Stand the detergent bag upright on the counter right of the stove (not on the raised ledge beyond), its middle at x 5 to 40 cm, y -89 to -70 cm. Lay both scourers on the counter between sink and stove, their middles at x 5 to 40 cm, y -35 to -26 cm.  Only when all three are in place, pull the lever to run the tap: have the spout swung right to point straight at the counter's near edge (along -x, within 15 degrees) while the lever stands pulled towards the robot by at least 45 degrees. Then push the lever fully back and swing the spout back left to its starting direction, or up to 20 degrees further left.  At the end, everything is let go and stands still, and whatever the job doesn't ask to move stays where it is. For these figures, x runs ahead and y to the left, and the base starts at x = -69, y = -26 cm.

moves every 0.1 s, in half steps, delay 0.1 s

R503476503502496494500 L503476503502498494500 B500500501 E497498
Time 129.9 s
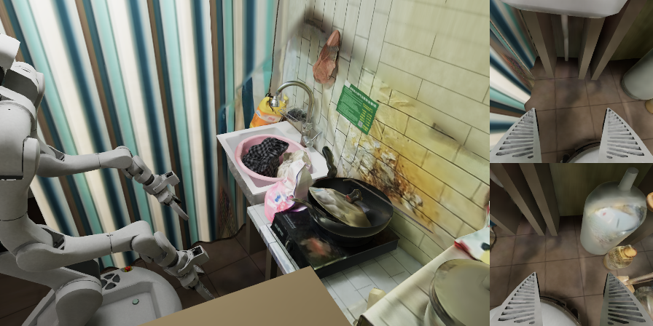C534 R465785457542588519540501408119e356676419 L428780559548586518540496408118e313677523 E500536

R506450507506494492500 L506452507507496490500
R505428509507490488500 L507428509509496484500
R504416511509486484500 L509412510512494481500
R503404512510484482500 L509400510513492480500
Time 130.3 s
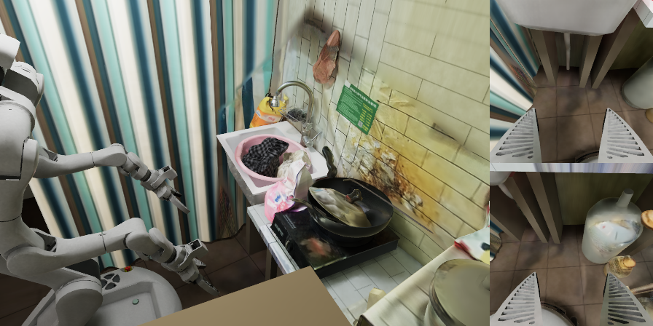C534 R468773458548584525545501411119e353676414 L430769561555580523542498409118e307676520 E500536

R505394513511484481500 L509394508512494477500
R507390514512484481500 L508390512514494478500
R509392510511486481500 L508390512514492478500
R508392512511484481500 L510390513514492478500
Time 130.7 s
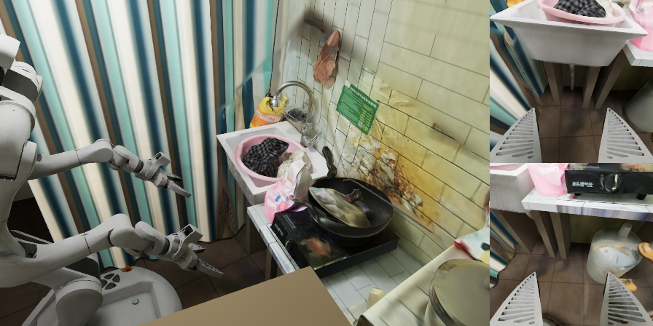C534 R470751461556574537555501416119e346674403 L432746563565568533546499411118e298673512 E500536

R506392516512482483500 L506390516513492480500
R502392520508480486500 L505390519512490483500
R499392528507478488500 L506390522511488485500
R496396533503474493500 L507390525508488486500e494498498
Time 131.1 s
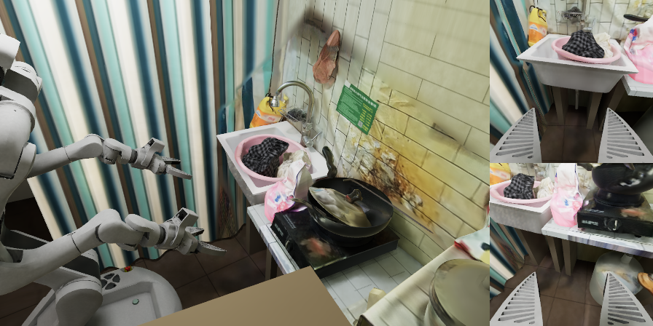C534 R472728466558564550565500424119e346672394 L434723567571555544552501414118e294671507 E500536

R493398536499472497500 L504392526507488488500e500500504
R497390542499470497500 L505390524509490489500
R498388545498468499500 L506388527507490488500
R501390544498468499500 L505394528507488488500
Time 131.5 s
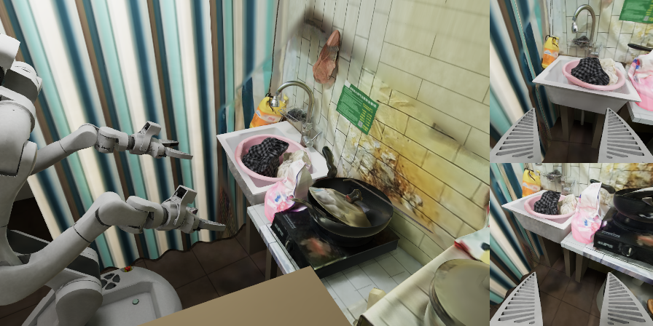C534 R469706474545564563581501442119e364672387 L435698573572545553559501420118e295672506 E500536

R505388544497468497500 L507402525507488490500
R507402544494470499500 L505420519506492492500
R509414543489472500500 L504432517506494492500e521510516
R515438541483472499494 L502462510502496496500e512506518
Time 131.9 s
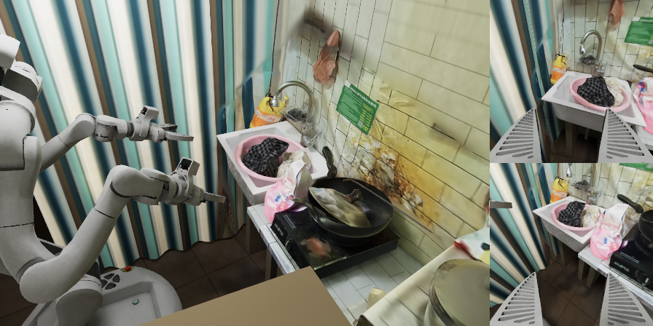C534 R467688484529566569592501460119e393665383 L436682577570538560565501424118e300673506 E500536

R517450542476470500494e696358461 L504486502
R534456537470472500491e695342493
R552454536469474497494e677342529
R557450540469476495491e654346556
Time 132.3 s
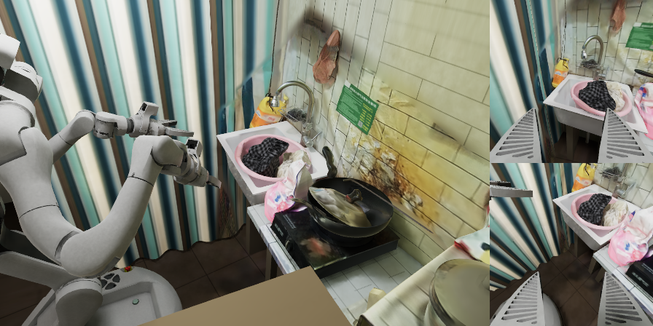C534 R464687493512577563598502479108e419648380 L437680577570537560565500424118e301674508 E500536

R555448548469476495494e638346578
R550454555467474496491e623346599
R548458560465474496494e604352622 Le494500515
R552466562465476491492e580366631 Le494500515
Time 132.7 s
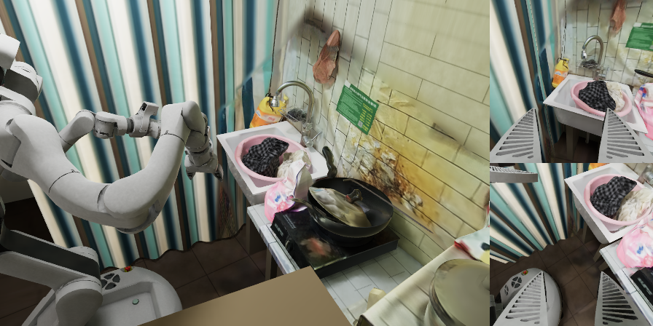C534 R466688501498589545600504496093e441625395 L437680577570538560565500424118e301674508 E500536

R545470561470480489494e556384631
R534470556481486489494
R519488546485490494500
R508494527493494497500
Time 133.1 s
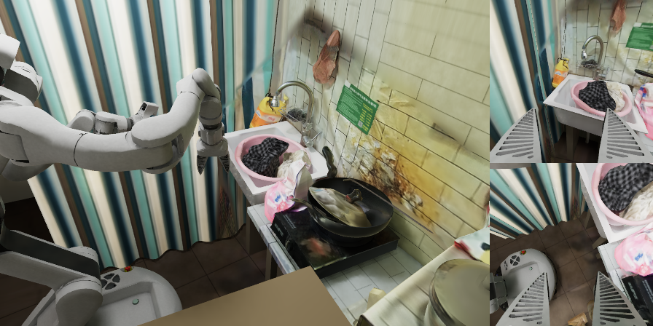C534 R472687508498596528600500506085e450609413 L436680578570537560565500424118e301674509 E500536

R504490515e502476516
R505494502e501482503
R505492504
R501496503
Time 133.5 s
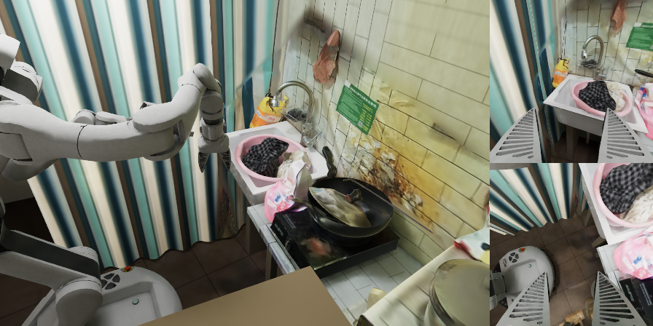C534 R473686511498597526600499508085e451605418 L436680578570537560565500424118e301674510 E500536

hold
B505500500
B510499500
B515499500
B519498500
B520498499
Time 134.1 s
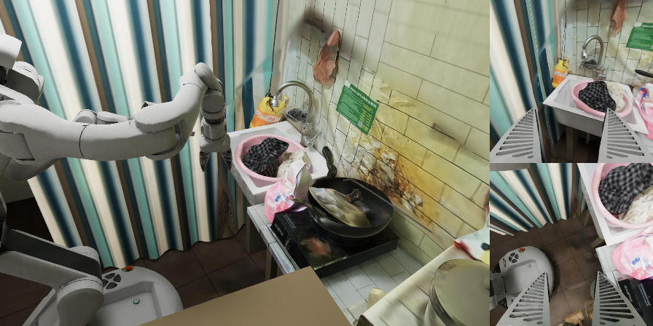C534 R475686512499597526600499508085e453605419 L438680578570537560565500424118e303674511 E500536

B521497499
B521497499
B521497500
B521497500
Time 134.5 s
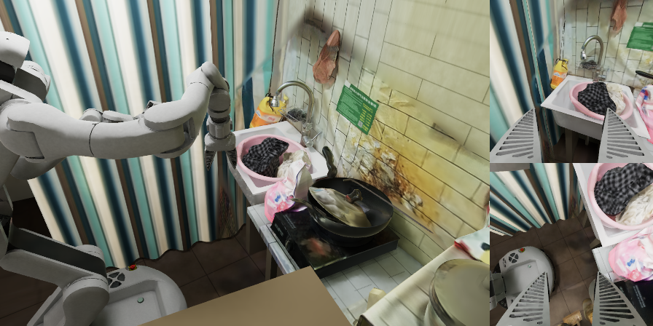C534 R479686513499596526600499508085e457605420 L442680580570537560565500424118e307674512 E500536

B521497499
B521497499
B521497499
B521497499
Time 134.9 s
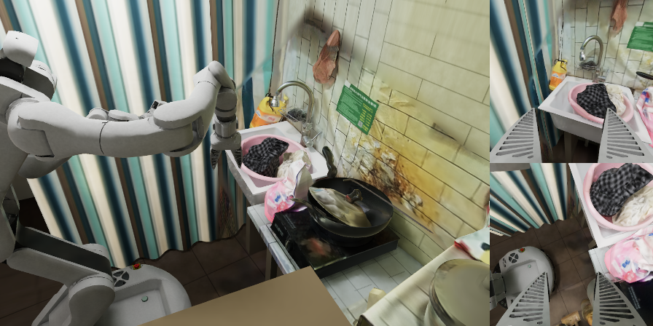C534 R484686515499596526600499508085e462605422 L448680582570537560565500424118e312674514 E500536

B521497500
B521497500
B521496499
B521496499
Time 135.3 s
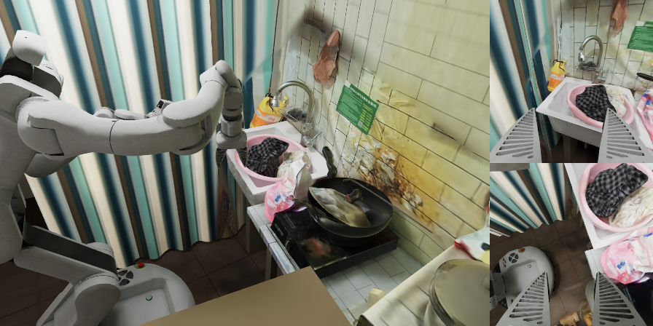C534 R488686517499596526600499508085e466605423 L452680583570537560565500424118e317674515 E500536

B522496499
B521497499
B521497499
B521497499
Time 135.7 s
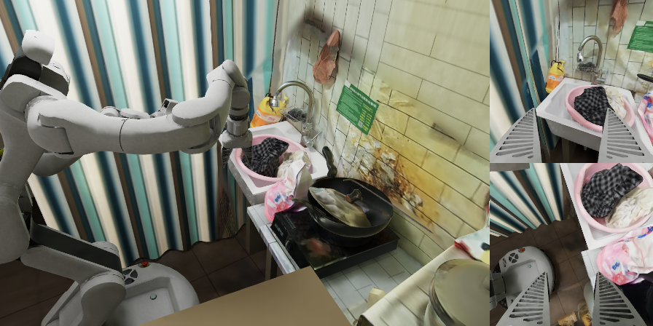C534 R493686518499596526600499508085e471605424 L457680584570537560565500424118e321674516 E500536

B521497499
B521497499
B521497499
B522497499
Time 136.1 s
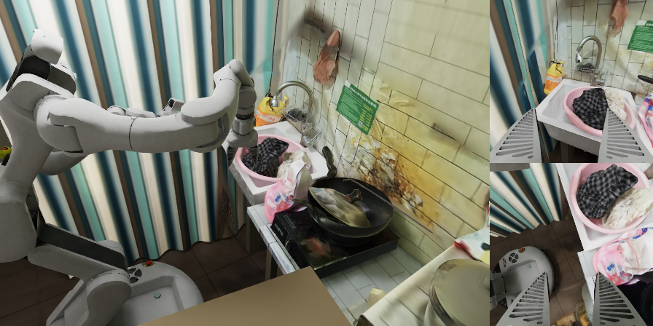C534 R497686519499596526600499508085e475605426 L461680586571537560565500424118e326674518 E500536

B522497499
B522497499
B521497499
B521497499
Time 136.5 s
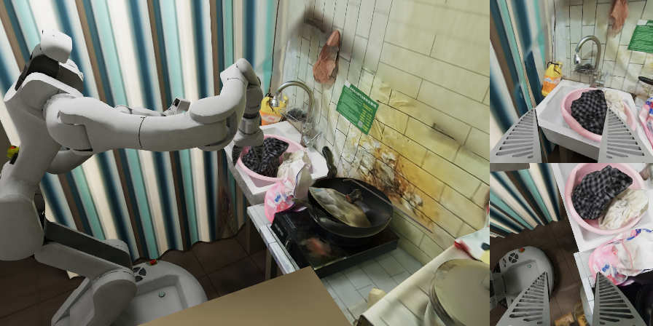C534 R502686520499596526600499508085e480605427 L466680587571537560565500424118e330674520 E500536

B521497498
B521497498
B521496498
B521496499
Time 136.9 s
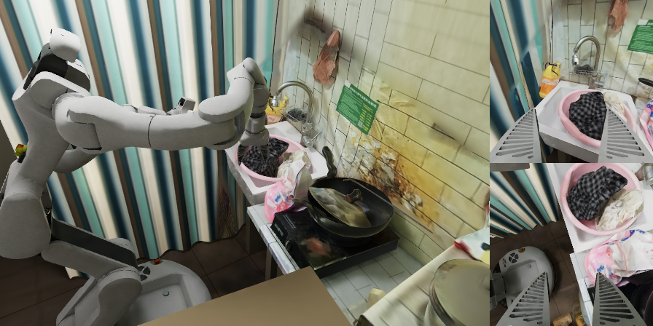C534 R507686522499596526600499508085e485605429 L471680588571537560565500424118e335674521 E500536

B521496499
B521497499
B521497499
B521497499
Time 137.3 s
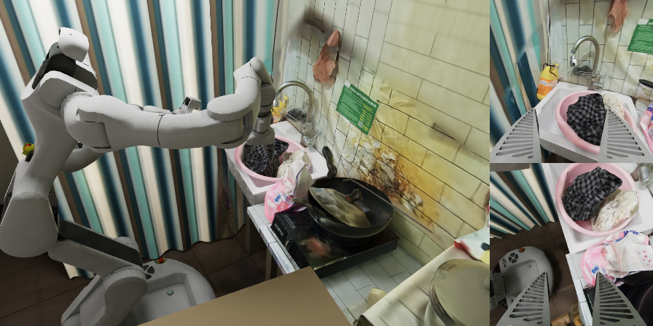C534 R512686523499596526600499507085e490605430 L477680590571537560565500424118e341674523 E500536

B521497499
B521497499
B521497499
B521497499
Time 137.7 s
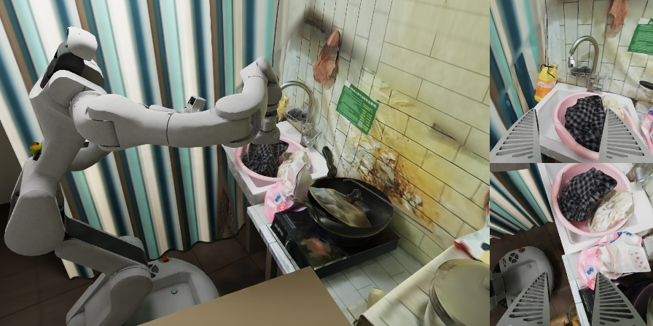C534 R517686524499596526600499507085e494605431 L481680591571537560564500424118e345674524 E500536

B521497499
B521497499
B521497498
B521497498
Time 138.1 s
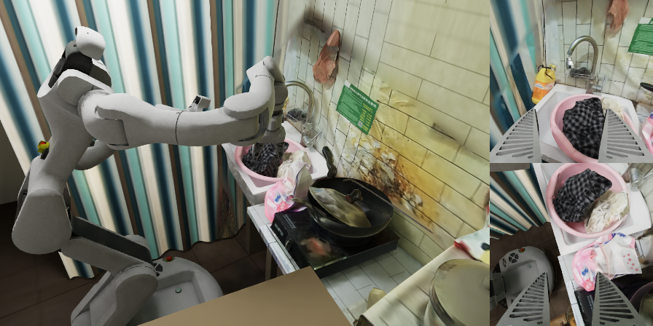C534 R521686525499596526600499507085e498605433 L486680592571537560564500423118e349674526 E500536

B521497499
B521497499
B521497499
B521497499
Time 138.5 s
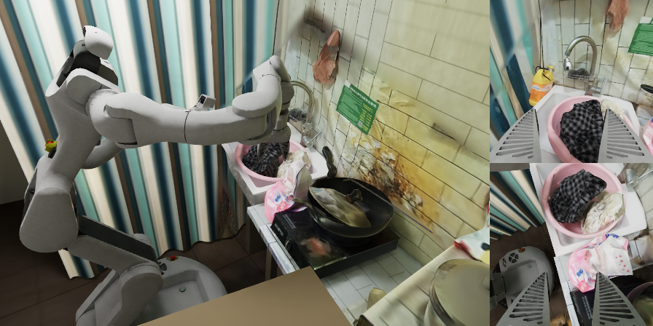C534 R526686527499596526600499507085e503605434 L491680594571537560564500423118e354674527 E500536

B522496499
B522496499
B522496498
B521497498
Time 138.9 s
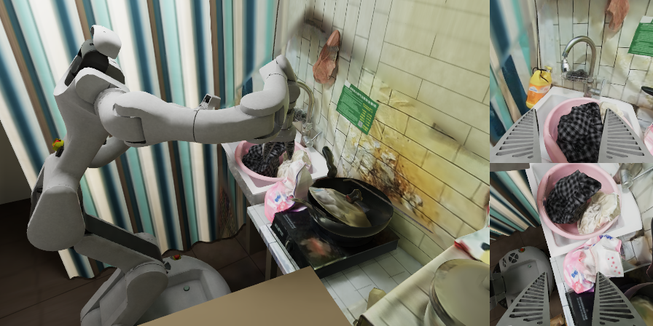C534 R532686528499596526600499507085e508605435 L496680595571537559564500423118e360674529 E500536

B521497499
B521497499
B521497499
B521497499
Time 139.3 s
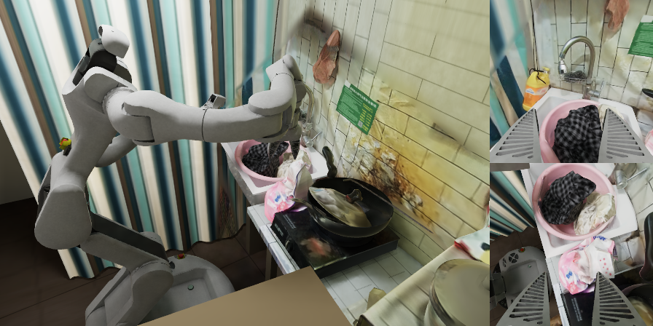C534 R536686529499596526600499507085e512605436 L500680596571537559564500423118e364674530 E500536

B521497499
B521497499
B521497498
B521497498
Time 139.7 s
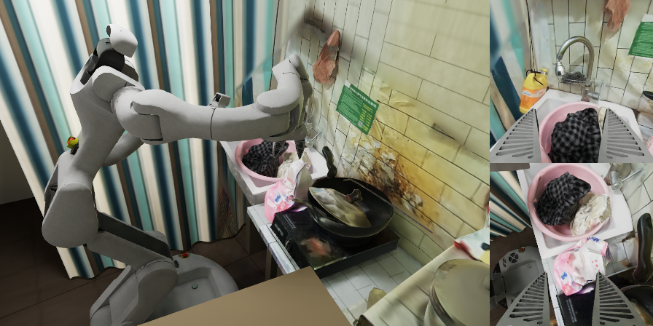C534 R541686531499596526600499507085e518605438 L506680598571537559564500423118e369674532 E500536

B521497499
B521497499
B521497499
B521497499
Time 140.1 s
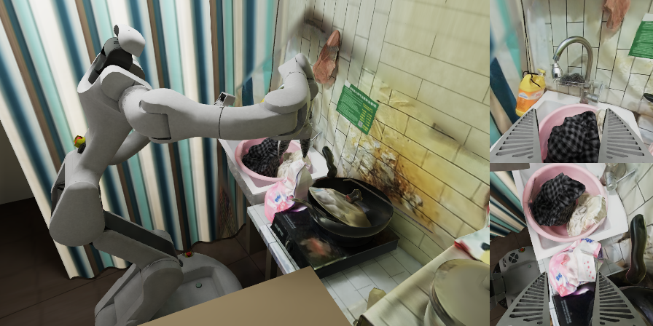C534 R545686532499596526600499506085e522605439 L510680599571537559564500423118e373674533 E500536

B522496499
B521496499
B521496498
B516497499
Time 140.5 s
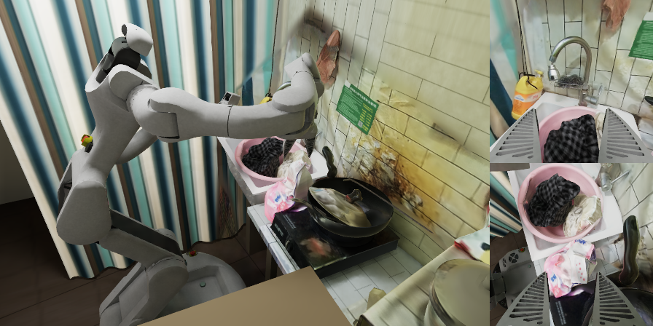C534 R550686533499596526600499506085e526605440 L515680600572537559564500423118e378674535 E500536

B511498499
B507499499
hold
hold
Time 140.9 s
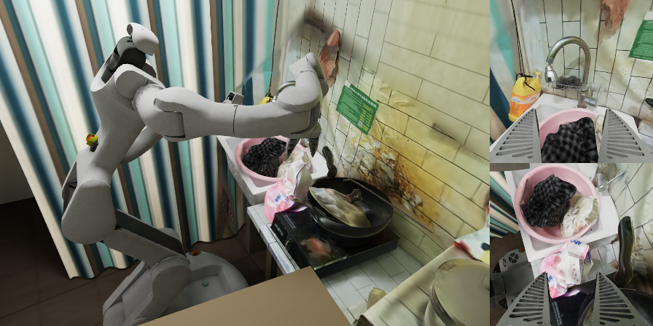C534 R553686533499596526600499506085e529605441 L518680601572537559564500423118e381674536 E500536

hold
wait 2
R504518502
R507536505498502499500
R504552506
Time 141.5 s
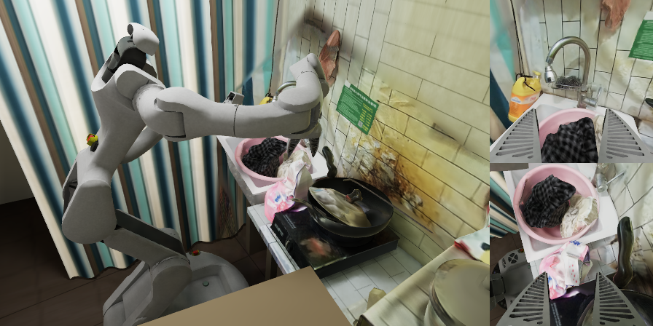C534 R554687534499596526600499506085e529606441 L518680601572537559563500423118e381674536 E500536

R504558506e499512508
R501558507e500508506
R502540516
R500538515
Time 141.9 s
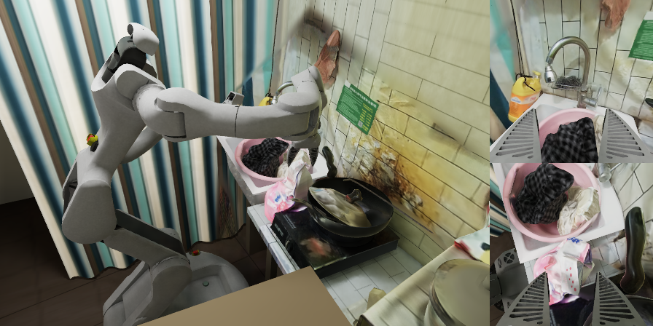C534 R555698536500597525600499505085e529609443 L518680601572537559563500423118e381674536 E500536

R494546508
R498538506
R498528504e500496506
R499516502500502500460e501490503
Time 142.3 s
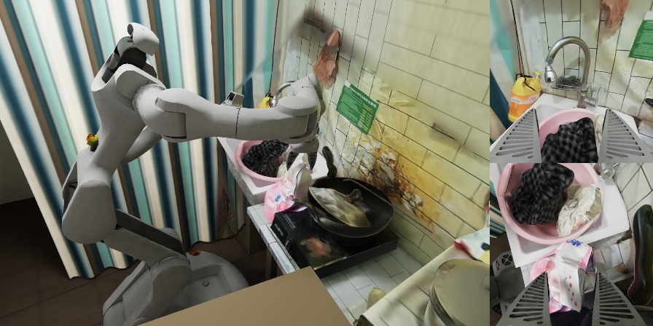C534 R554705537499597525600499505085e528612445 L518680601572537559563500423118e381674536 E500536

R506494507502502501460
R503496503500500500460
R500498500500500500460
R500500500500500500470
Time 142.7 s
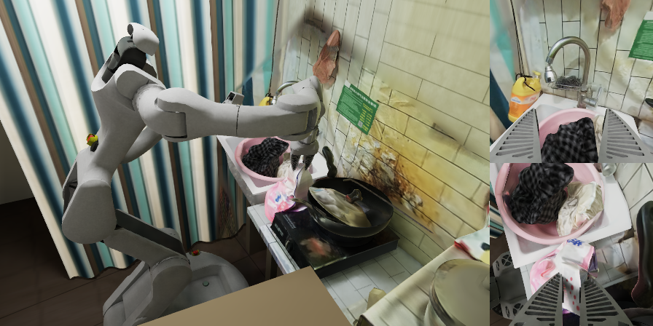C534 R554706538499597526600500504027e528611445 L518680601572537559563500423118e381674536 E500536

R500500500500500500477
R500500500500500500478
R501500498500500500479
R501500498500500500480
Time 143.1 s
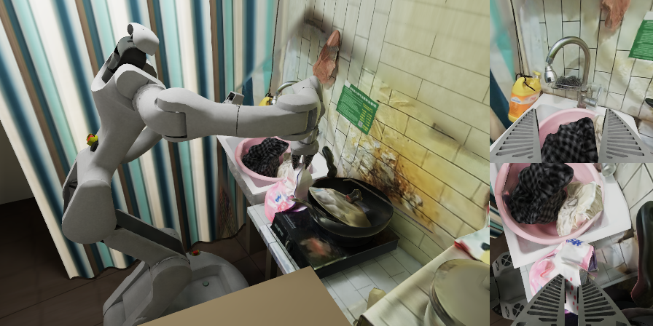C534 R554706538499597526600500504021e528610445 L518680601572537559563500423118e381674536 E500536

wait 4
R498478499
R498458499
R501432498
R498416499
R497408501e506430496
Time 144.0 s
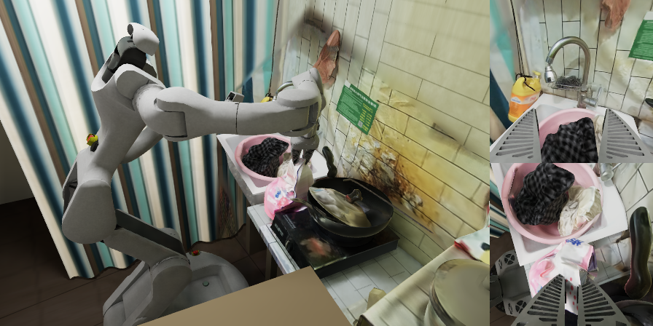C534 R553698537499597525600500504021e529606444 L518680601572537559563500423118e381674536 E500536

R497408501e504424495
R507414505
R505430504
R498464499
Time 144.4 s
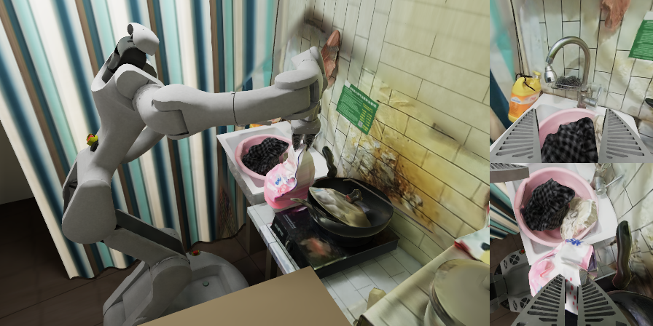C534 R553681536499597525600500504020e530594444 L518680601572537559563500423118e381674536 E500536

R498482504e498480499
R498492504e498486499
R504492506
R504494506
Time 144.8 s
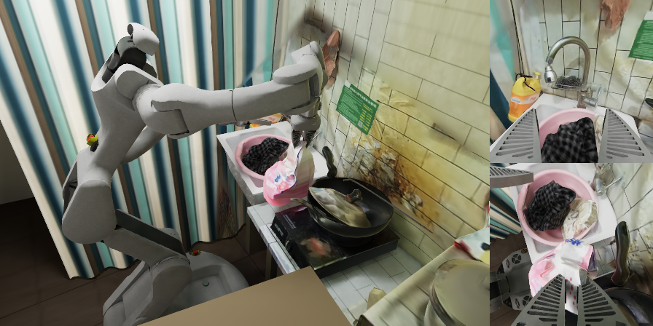C534 R552679536499597525600500504020e529591443 L518680601572537559563500423118e381674536 E500536

R502496505
R502496505
R500496504
hold
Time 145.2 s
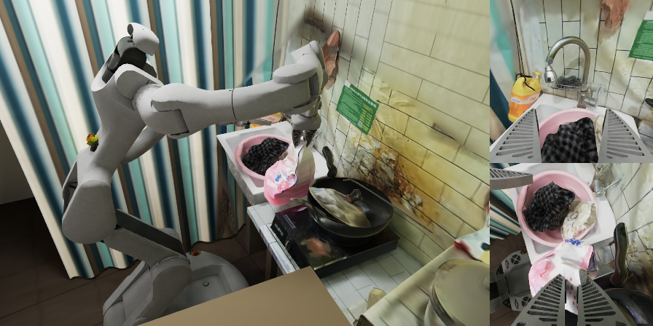C534 R553679536499597525600500504020e529591443 L518680601572537559563500423118e381674536 E500536

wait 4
R489478491
R478454480500502500490
R468428467500506500490
R463416459499508497490e491440464
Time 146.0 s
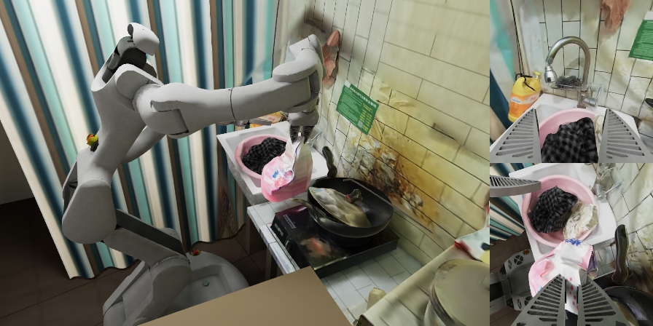C534 R549672535499597526600500503020e529587441 L518680601572538559563500423118e381674536 E500536

R460410455499506497490e486426462
R466400456500506496490
R474406448500508496490
R474416437499510497490e463412442
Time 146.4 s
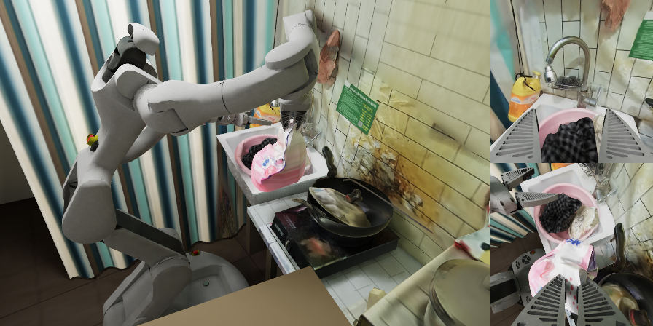C534 R539654527500597526600500499020e526575433 L518680601572538559563500423118e381674536 E500536

R491426423500514496490
R502430416502516494490
R510450398501518498490
R510458392501516498490
